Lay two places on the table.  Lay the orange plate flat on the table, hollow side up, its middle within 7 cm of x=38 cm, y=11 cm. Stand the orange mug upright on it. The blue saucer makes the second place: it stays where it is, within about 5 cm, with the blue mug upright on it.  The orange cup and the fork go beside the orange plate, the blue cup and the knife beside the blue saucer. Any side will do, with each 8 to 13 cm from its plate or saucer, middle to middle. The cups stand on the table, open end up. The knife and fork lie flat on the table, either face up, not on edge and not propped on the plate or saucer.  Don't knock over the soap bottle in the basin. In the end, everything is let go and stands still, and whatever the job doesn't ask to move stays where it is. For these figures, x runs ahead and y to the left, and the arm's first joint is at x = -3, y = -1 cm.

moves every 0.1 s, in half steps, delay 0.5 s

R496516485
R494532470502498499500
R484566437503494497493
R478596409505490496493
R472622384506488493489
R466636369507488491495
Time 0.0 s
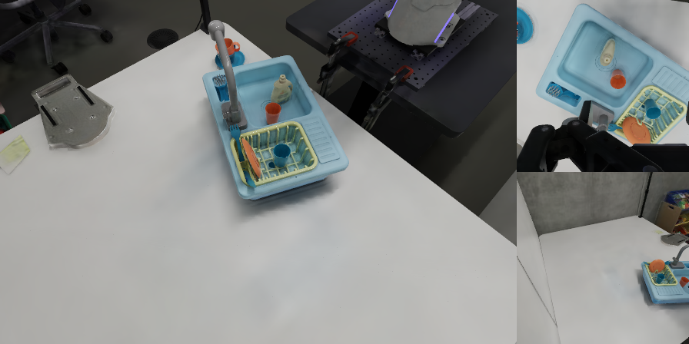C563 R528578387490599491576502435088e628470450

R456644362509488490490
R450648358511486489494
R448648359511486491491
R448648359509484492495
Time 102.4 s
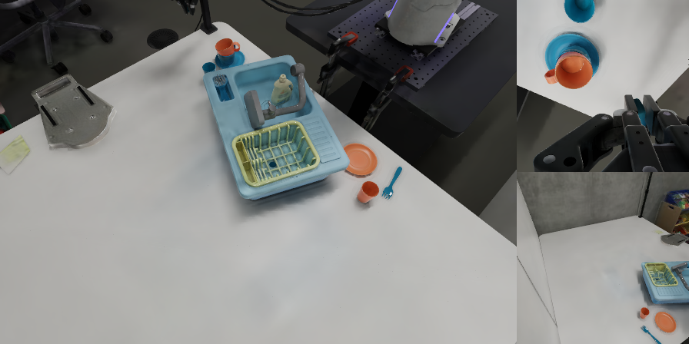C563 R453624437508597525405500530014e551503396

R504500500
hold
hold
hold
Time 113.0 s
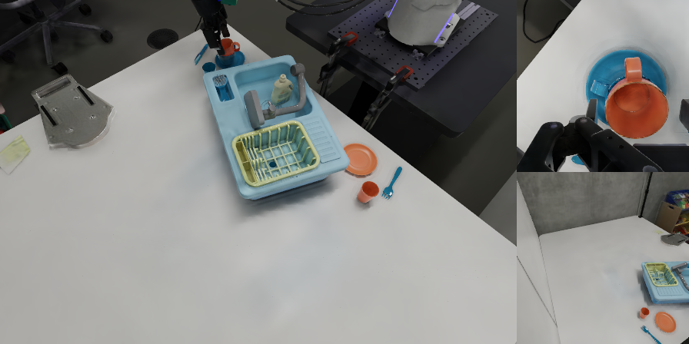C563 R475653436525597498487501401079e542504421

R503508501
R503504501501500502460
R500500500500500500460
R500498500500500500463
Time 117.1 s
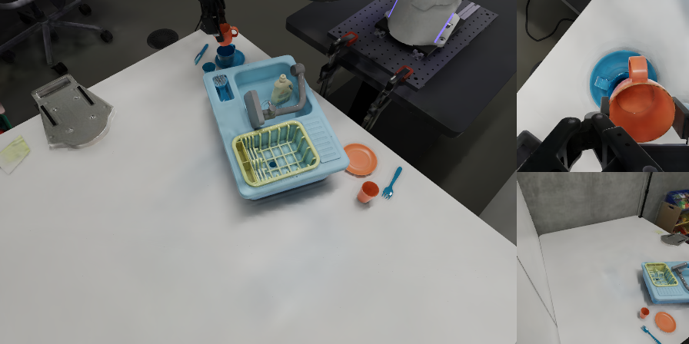C563 R475642436523597498487501401058e547496421

R610396396498494510490
R625412385498494512490
R632428382497494514490
R632448380498494516490
R632462380496494517490
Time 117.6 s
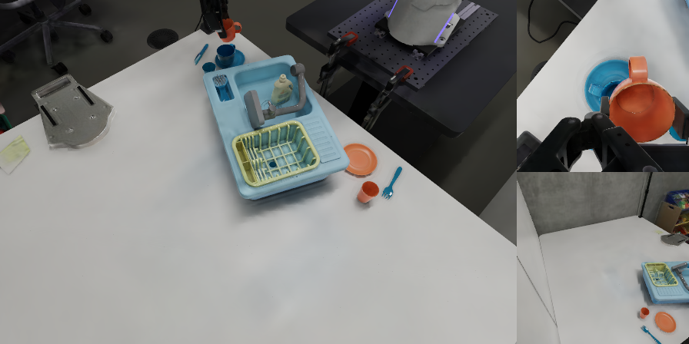C563 R480632430522597500488502401058e555489420

R628474378496494517490
R625480375496494517490
R620488374497494519490
R618492373497494519490
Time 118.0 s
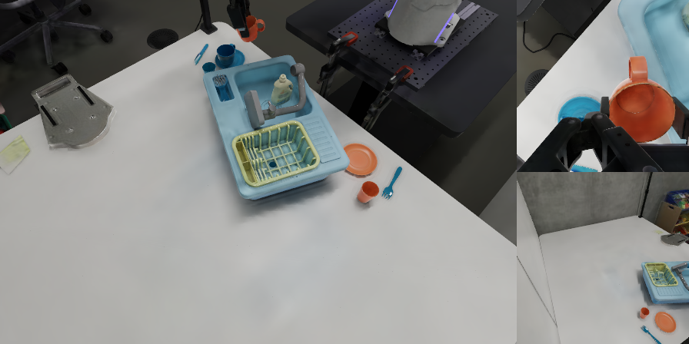C563 R499621411521598500492502400058e572477419

R616498374494494518490
R616502374494494518490
R613508373494494518490
R611514372494496516490
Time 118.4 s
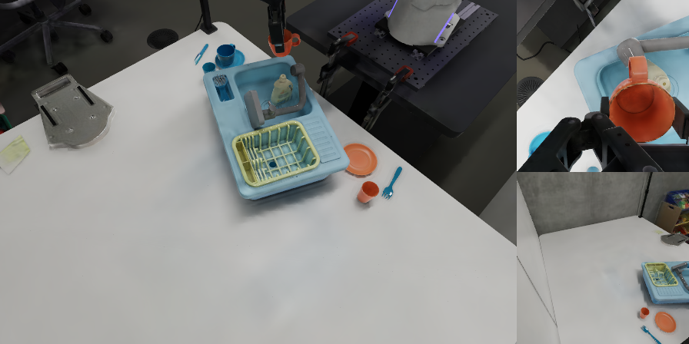C563 R520619393516599501495502400058e587470420

R608526371494496516490
R606538372495496513490
R593562382495496513490
R580586392496496511490
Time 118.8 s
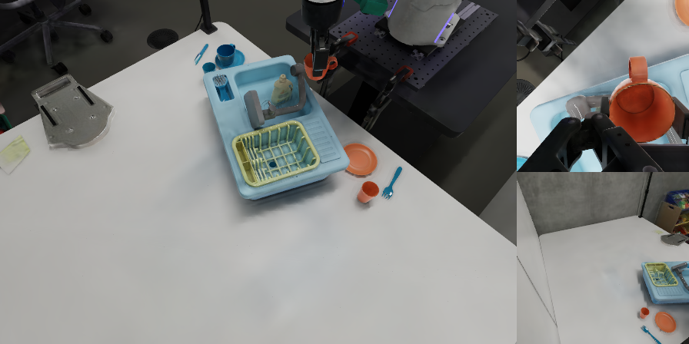C563 R542620372510599502500502400058e596468419

R558618412495498509490
R544642425496498506490
R523646438
R509644446
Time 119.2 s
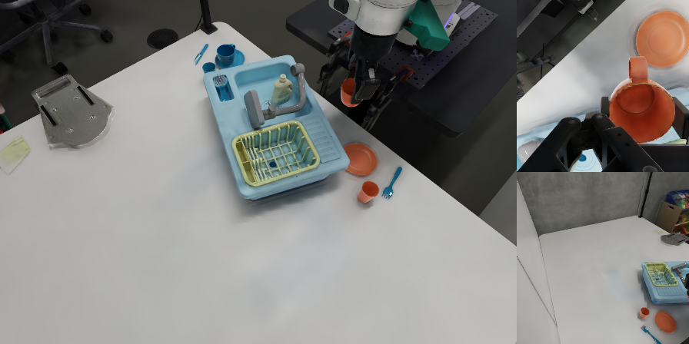C563 R560624355504600502503501400058e597470411

R494622457
R486602462
R482578468
R483562470
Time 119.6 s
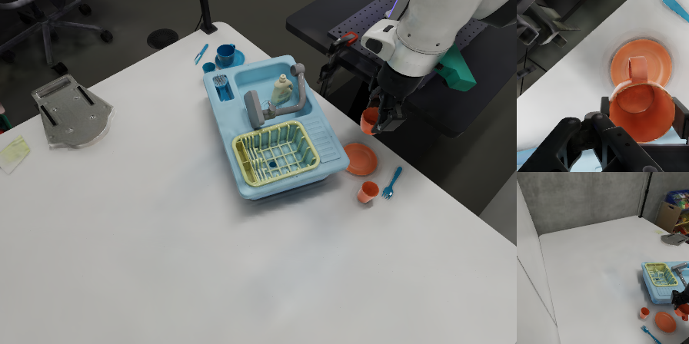C563 R569638348501600501504501400058e593475398

R486546471495500504490
R486536473495500504490
R489530474494500502490
R490524476494500502490
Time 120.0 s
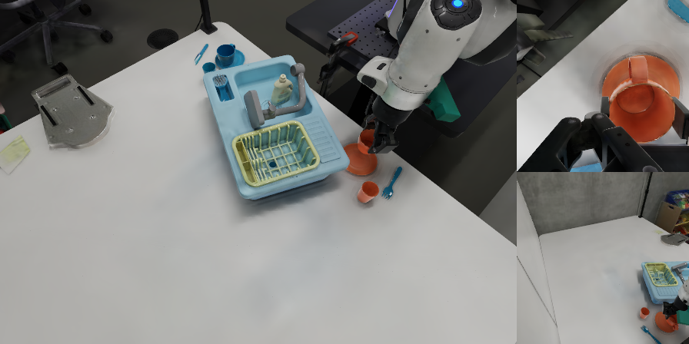C563 R570654346501600502504502400058e587486383

R488520477494500502490
R488516477494500502490
R489514479494500502490
R489512479493500503490
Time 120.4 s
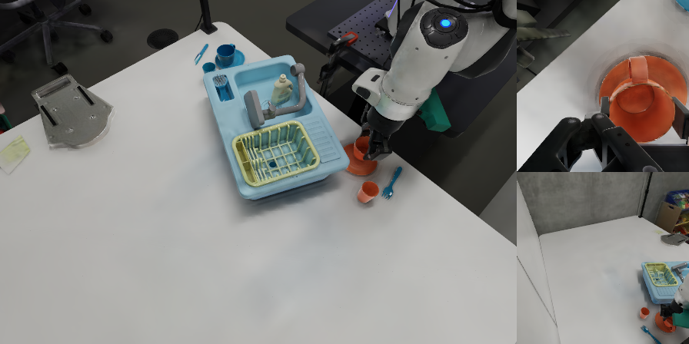C563 R570658345501600503504503400058e585490379

R489512479494500502490
R491512484
R493510490496500502521
R495506493498500501521
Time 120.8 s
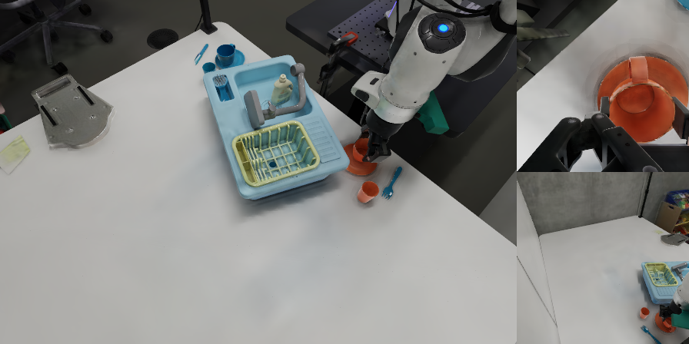C563 R570659345501600503504503400058e585491377

R499502498498500501521
R500498500500500500513
R501496502
R501496502
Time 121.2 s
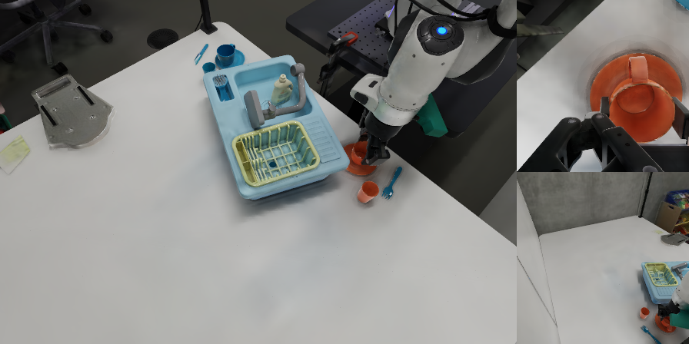C563 R569660343500600500504500400062e584492376

R501496502
R501496502
R501496502
R501496502
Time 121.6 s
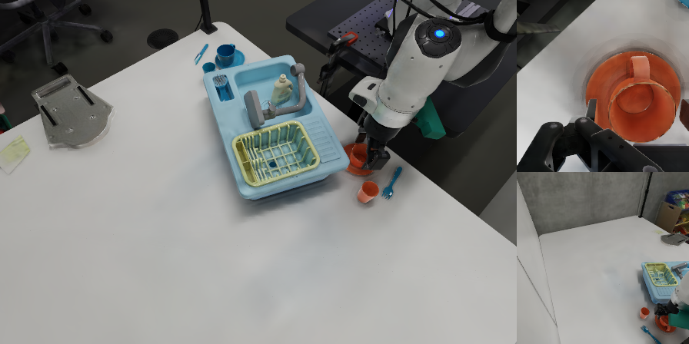C563 R568661342500600500504500400079e584493376

R501496502
R501496502
R501496502
R501496502
R501496502
R501496502
R502496504
R502498504
R502498504
R502500504
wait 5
R500478500
R500456500
R495418498
R491386495
R479362492
R471350488
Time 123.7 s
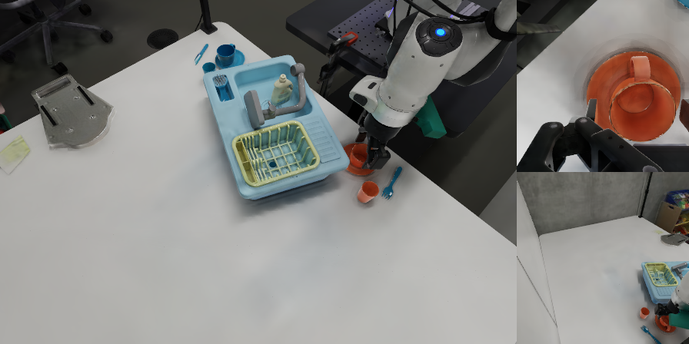C563 R568660343500600500504500400079e584491377

R456366504498496494500
R447386518497490488500
R432432549495482478460
R421470569492478471460
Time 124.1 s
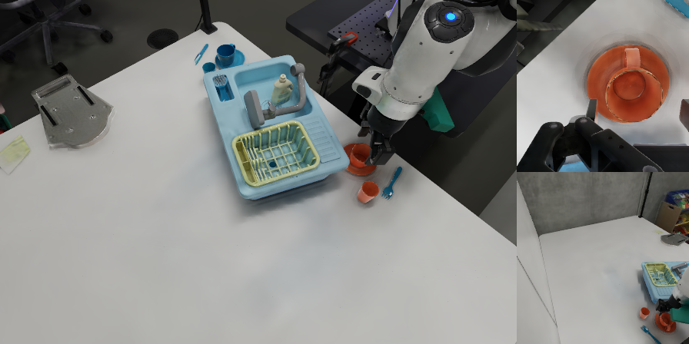C563 R567648341500600501504501400079e588484386

R419498576483472466460
R441510551481476471465
R436512545471474469474
R436508529459472474483
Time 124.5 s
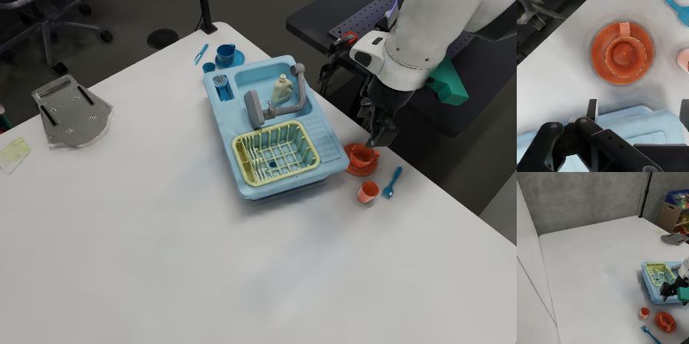C563 R558630343504600501506501400076e591474401

R442508512459476481493
R429506513449476483500
R447508499459480490500
R431500497445480499500
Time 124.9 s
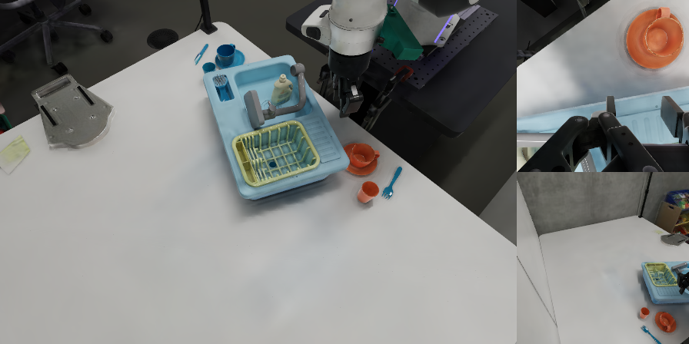C563 R547628358519598496516493402039e587472409

R414492498433478507500
R395484499425480519500
R379478506423484529500
R384492504434488533500
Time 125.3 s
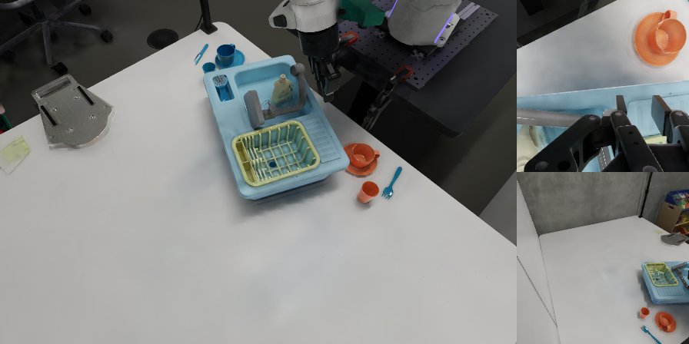C563 R539627365530593479525471407032e582473414

R398506500444490533500
R423532492461492525500
R438552487471496519500
R456560484481498512500
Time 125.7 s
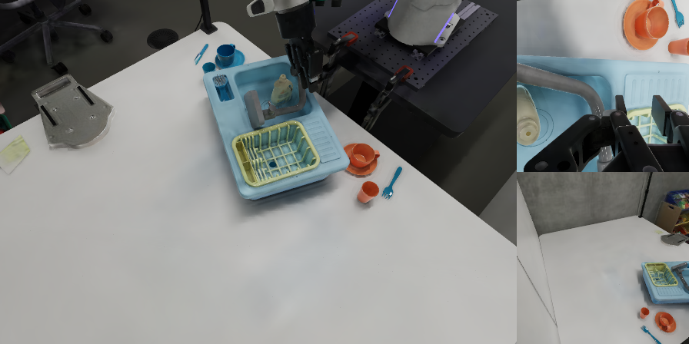C563 R525622368527582449537443427032e576475419

R465560485487498510500
R471552484491500508500
R474544485494502507500
R476536489496502506500
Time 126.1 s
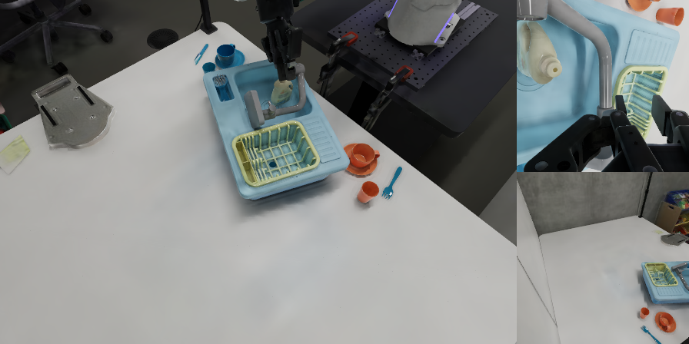C563 R516622370521574436546435440032e570477423

R476532491496504506500
R478528490496504506500
R479526492498504505500
R479524492498504505500
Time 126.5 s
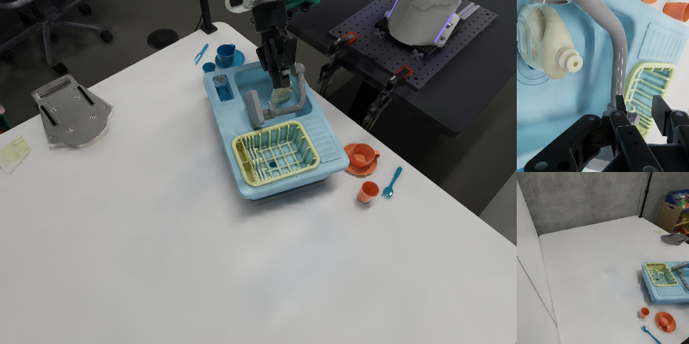C563 R515627369521571433548433444032e564481423

R479524492498504505500
R479524492498504505500
R480524493498504505500
R482524494
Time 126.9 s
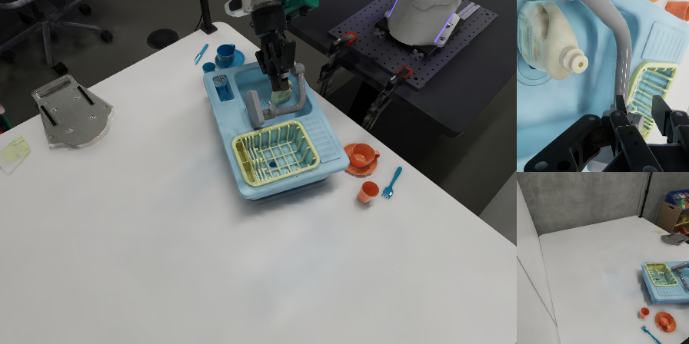C563 R515628369521571433548433444032e562482423

R487520499
R491514499
R496504500
hold
R501494502
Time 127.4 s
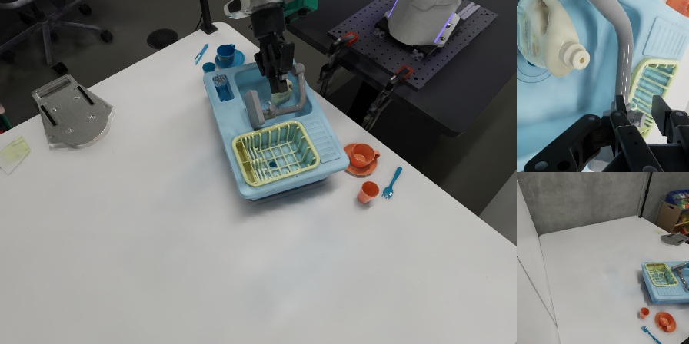C563 R513630368519570431549432445032e561483423

R501494502
R503494503
R503494503
R503494503
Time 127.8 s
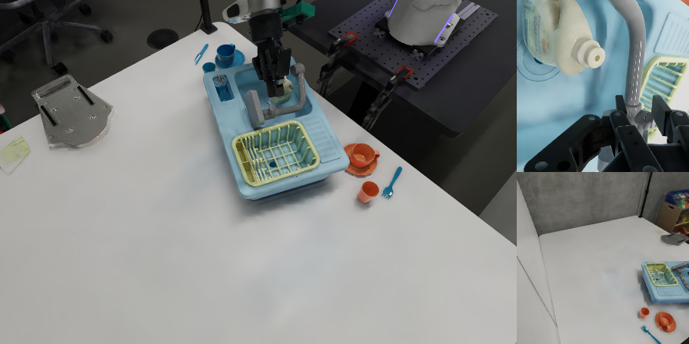C563 R512632368518570431549433444032e559485423

R503494503
R503496503
R505496502
R505498502
R505498502
R505500502
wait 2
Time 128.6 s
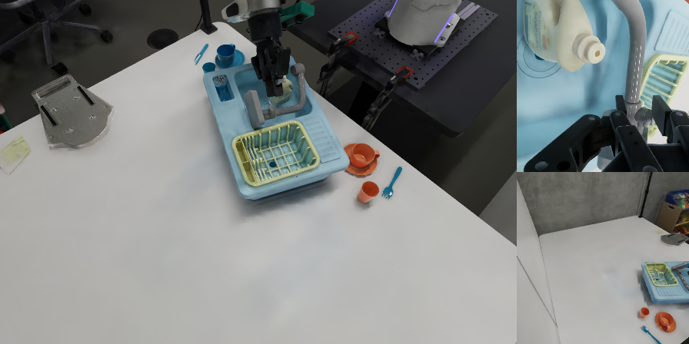C563 R511632368518571431549433444032e559484423

hold
hold
hold
R499506494498506501500
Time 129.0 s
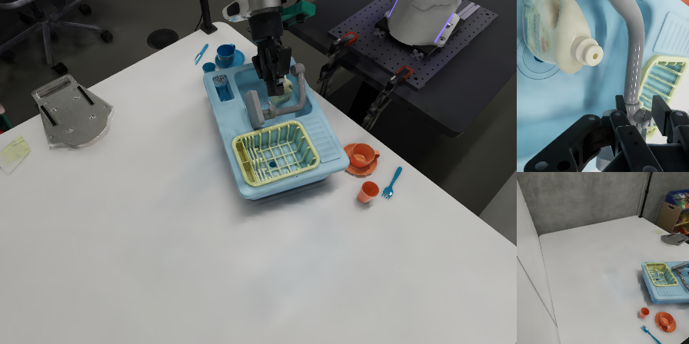C563 R512631368518571431549433444032e560484423

R501512487496512502500
R504516483494512502500
R507520482495510504500
R506522484497508503500
R504522485497506503500
R502520488497504503500
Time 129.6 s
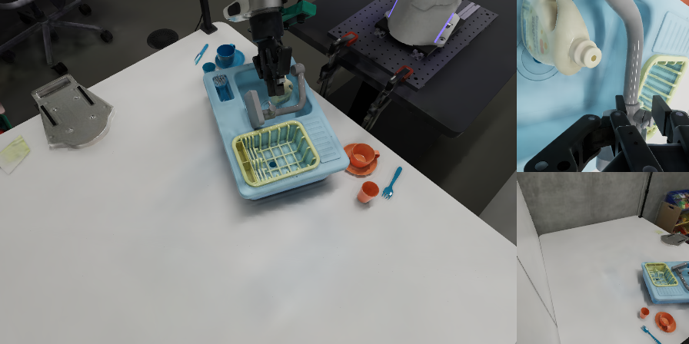C563 R512632367515570430547432443032e560484423

R500520489499504503500
R501518491
R499516492
R499514492
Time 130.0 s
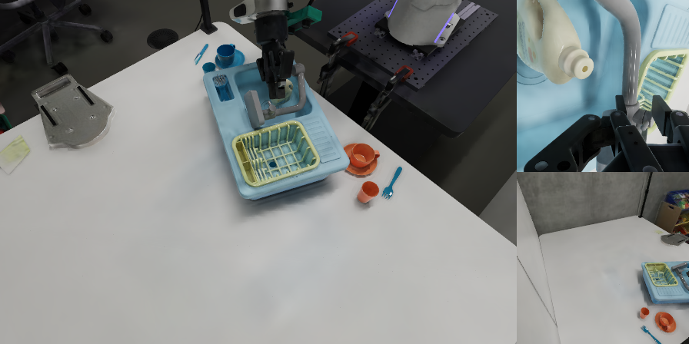C563 R513633366510568428544432442032e560484423

R499512492
R499512492
R499512494
R496510495
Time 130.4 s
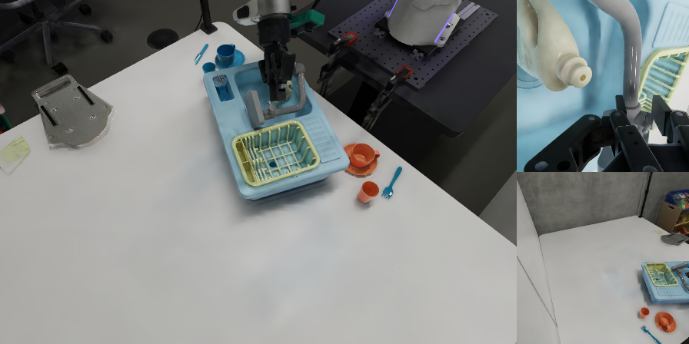C563 R513633365508568427543432441032e559484422

R493506499
R491502499
R493500499
R496498500
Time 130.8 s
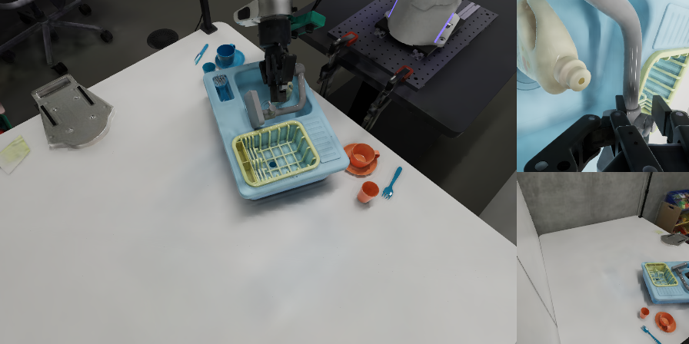C563 R514634364509569428544432441032e559485422

hold
hold
hold
hold
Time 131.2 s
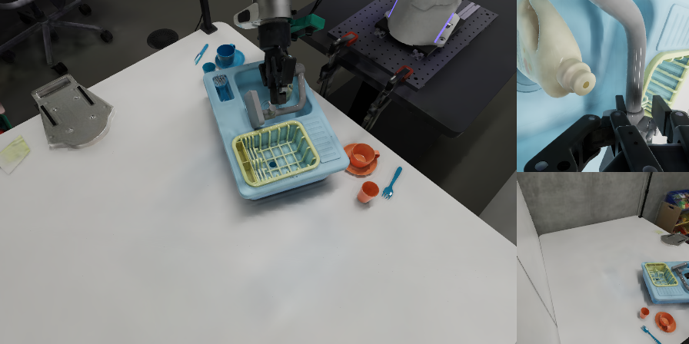C563 R513635364508568428544432441032e558485422

R504504494
R503508488
R504514483
R503518481
R503522481
R500522480
R501522482
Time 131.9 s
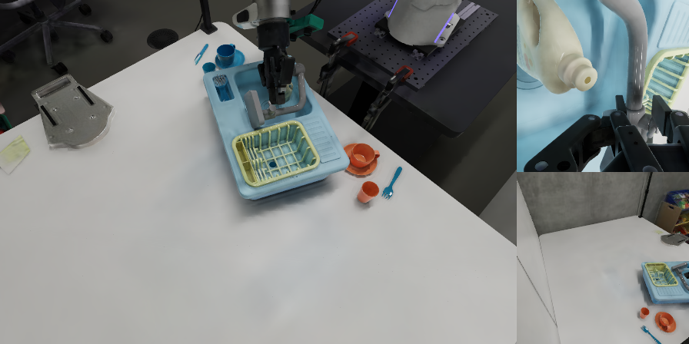C563 R513635364509568427544432441032e557486422

R499520483
R500516485
R499514487
R499510492
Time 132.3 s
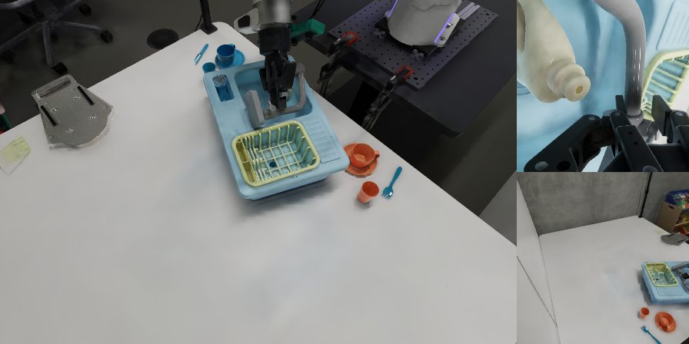C563 R514637361509568427544431442032e556487422

R498508496
R499506498
R499504498
R499504498
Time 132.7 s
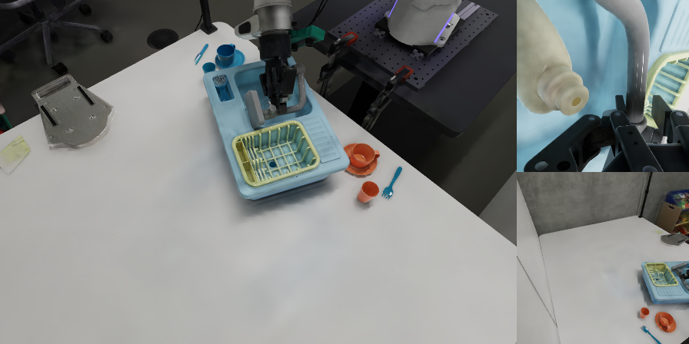C563 R514639359509568427544431442032e555489421

hold
R498502501500500500469
R499502503500500500469
R498502505500500500471
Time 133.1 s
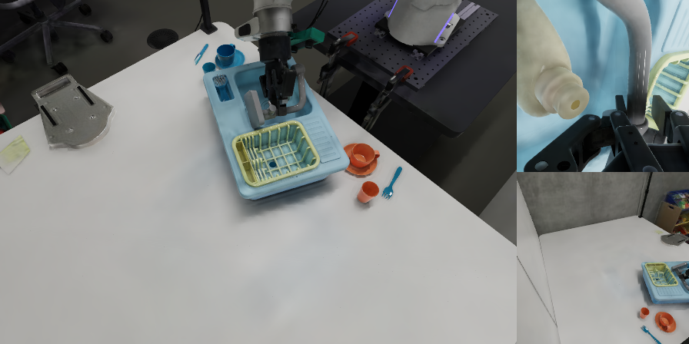C563 R514639359509568427544432442032e554489420

R499500503500500500481
R499500503500500500483
R499500503500500500483
R499500503500500500483
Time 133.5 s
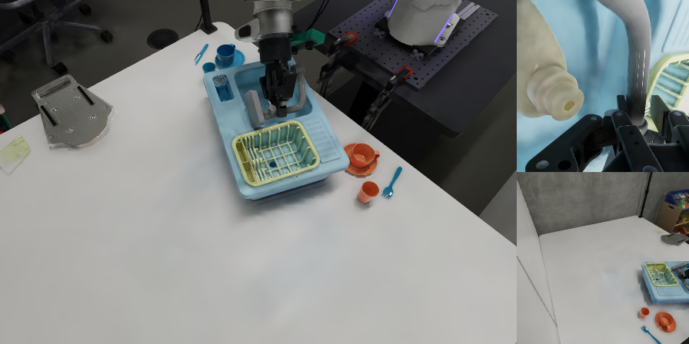C563 R514640358509568427544432441019e554489420

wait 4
R503486501497498499490
R507472501497496499490
R511454500497494499490
R516438497497490499490
R522424495497490497490
R530418494496492495490
R530424498495496493490
R529432501497498493490
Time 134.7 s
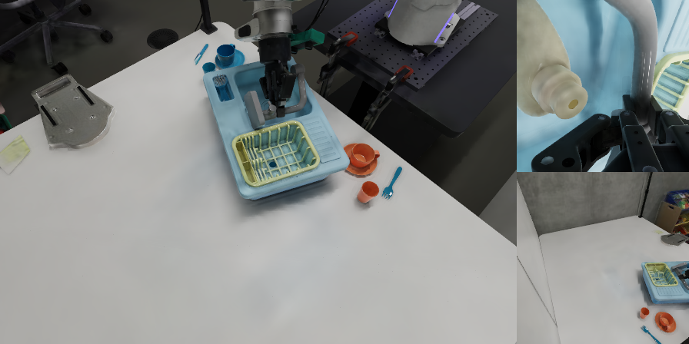C563 R513640359508569428545433441018e555489420

R525446507499500492490
R521454508499502494490
R519462509499502494490
R517466510501504493490
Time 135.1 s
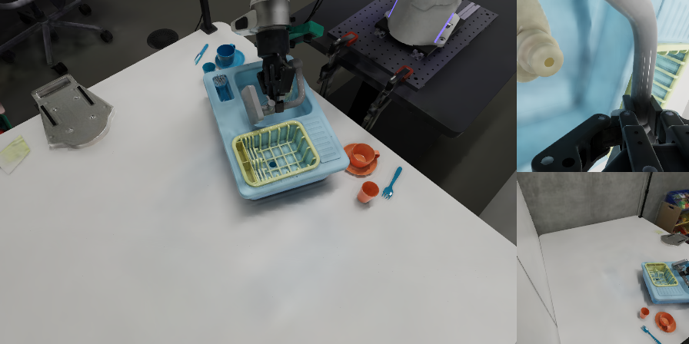C563 R512633357509568427548433443018e559485420

R518472507499502494490
R519474505
R519476503
R520478502
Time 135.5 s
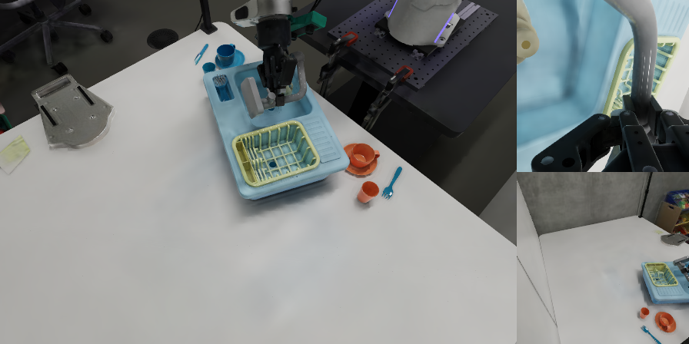C563 R512628358508568427547433442018e562482420

R520478500
R520478500
R518478501
R513482501
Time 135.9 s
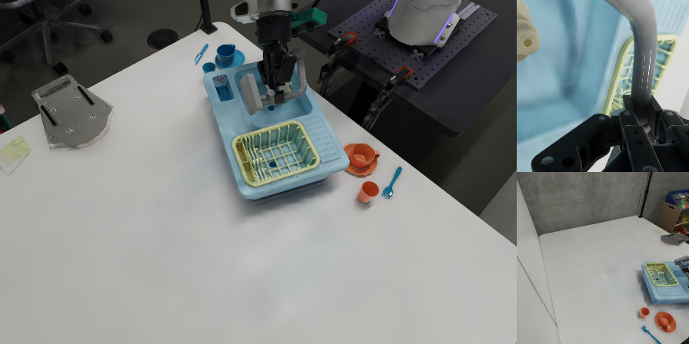C563 R512628359507568427546433442018e564481420

R510490502
R505496502
hold
R498504501
R496504500
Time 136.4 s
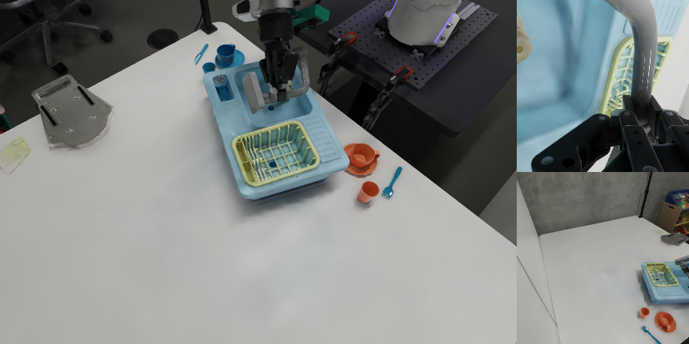C563 R514625359508568427544432442018e565480421

R496504500
R496504500
R496504500
R496504500
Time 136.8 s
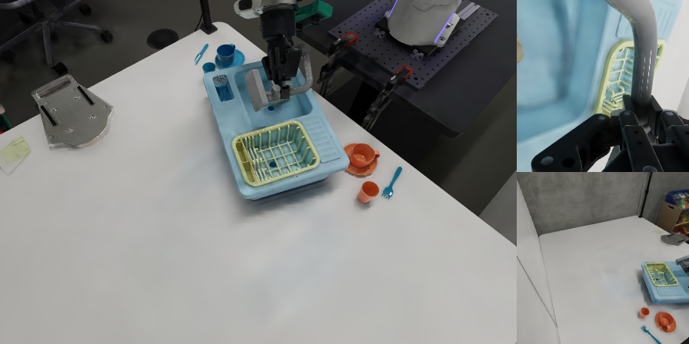C563 R515624359509568427544432442018e567479421

R496504500
R496504500
R492498497502502490490
R487494495505504481490
R477482492508508462490
R467474490510512448490
R460468489515514435490
R455468487517516428490
R451472482518516420490
R450478480519516418490
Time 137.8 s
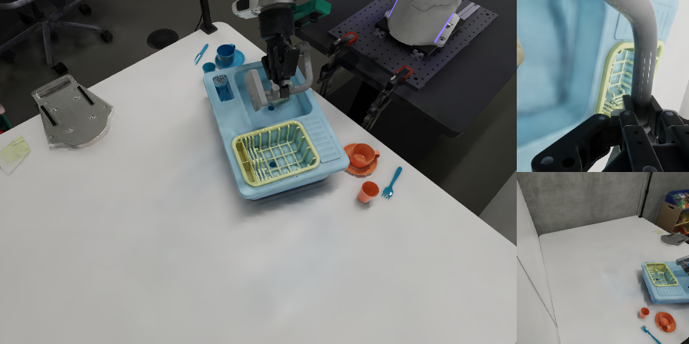C563 R514623359516568428534428440018e566480421

R447486477519516418490
R446492475519516418490
R445496473518514416490
R443500474518514416490
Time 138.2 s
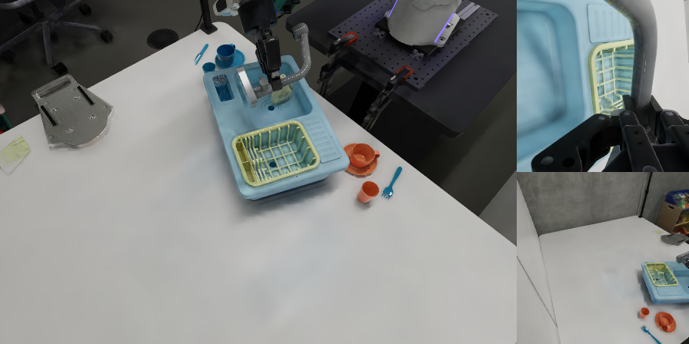C563 R510616359534564431506426433018e562483422

R441506473517514417490
R439512474517514417490
R438518477515512418490
R437520475514514420490
